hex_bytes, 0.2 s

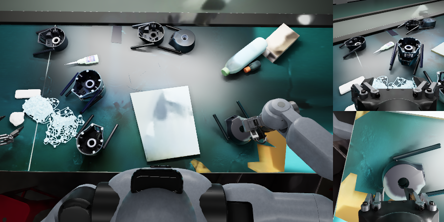R 364 1036 245, 1 100 5, -28 -4 96, 46. L -588 922 258, 38 58 72, 88 0 -47, 90. Camera 1156, 1 95 31, 100 -1 0

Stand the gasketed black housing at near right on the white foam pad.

7B47EE82A81D800823562800800800800800800000
